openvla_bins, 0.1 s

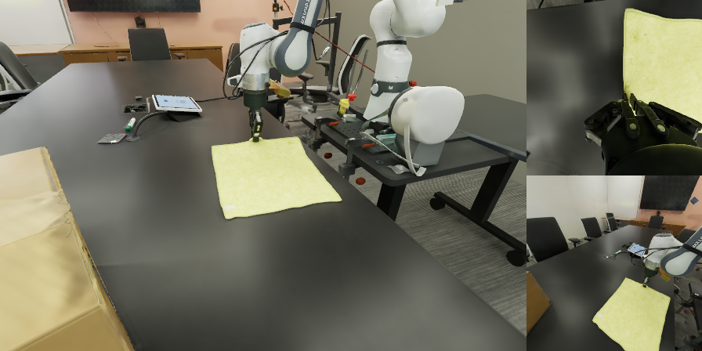R -28 -130 974, 0 86 50, 23 49 -84, 9. Camera 434, 0 -86 -51

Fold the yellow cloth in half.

131 123 115 128 128 128 0
